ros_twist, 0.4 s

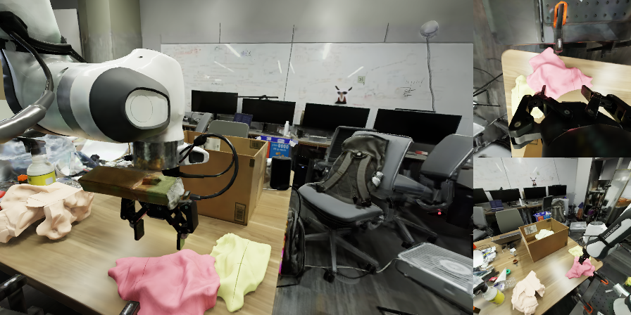R 325 -73 134, -1 0 -100, 2 100 0, 84. Camera 17 -266 412, 96 16 -25, 18 -98 8

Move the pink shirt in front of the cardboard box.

twist: {linear: {x: 0.003, y: 0.006, z: -0.088}, angular: {x: -0.02, y: -0.06, z: 0.02}}
gripper: {position: 0.083}
